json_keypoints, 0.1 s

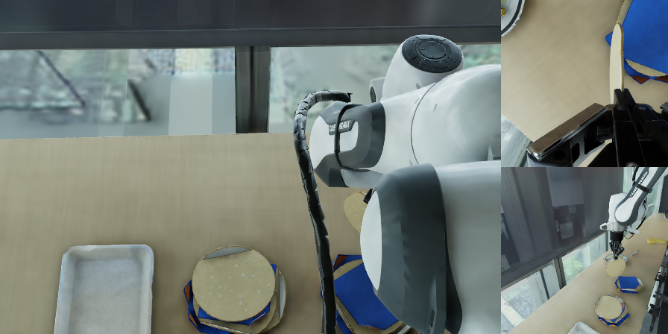R 595 -19 158, 0 0 -100, -81 59 0, 3. Camera -10 190 1211, 53 0 -85, -1 -100 0
{"arm": {"points": [594.3, -19.1, 278.4, 603.9, -25.6, 158.4, 585.1, -11.8, 158.5]}}

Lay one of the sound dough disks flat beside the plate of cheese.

{"arm": {"points": [607.2, -18.5, 269.5, 616.2, -24.9, 149.5, 597.7, -11.3, 149.5]}}
